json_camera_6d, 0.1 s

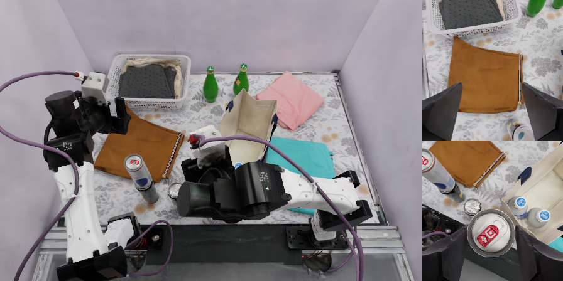R -18 75 661, -35 -40 84, 91 -35 22, 53. L -276 -76 785, 19 -52 83, 98 16 -12, 78. Camera 971, -1 -52 -86
{"right": {"position": [-0.018, 0.075, 0.661], "rotation": [-0.205, -0.847, -0.490, 0.912, -0.347, 0.218], "gripper": 0.053}, "left": {"position": [-0.276, -0.076, 0.785], "rotation": [0.069, -0.836, -0.544, 0.979, 0.161, -0.122], "gripper": 0.078}}

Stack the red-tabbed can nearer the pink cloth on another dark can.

{"right": {"position": [-0.030, 0.093, 0.670], "rotation": [-0.154, -0.844, -0.513, 0.914, -0.319, 0.249], "gripper": 0.013}, "left": {"position": [-0.276, -0.076, 0.785], "rotation": [0.069, -0.837, -0.543, 0.980, 0.159, -0.122], "gripper": 0.078}}
